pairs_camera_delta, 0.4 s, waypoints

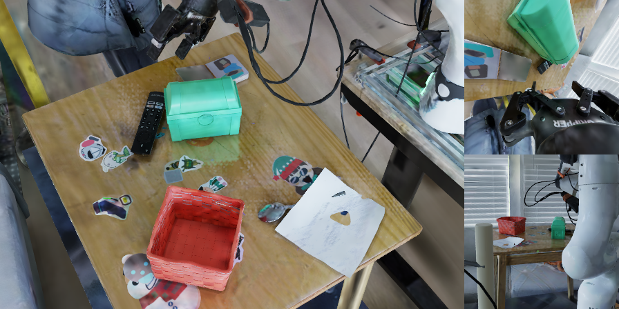R -126 -183 1010, -54 73 42, -45 17 -87, 87. Camera 783, 1 -62 -78

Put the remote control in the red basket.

position x=-39 y=+29 z=-13 rotation rx=+24.5 ry=-16.0 rz=-20.0 grip=-12
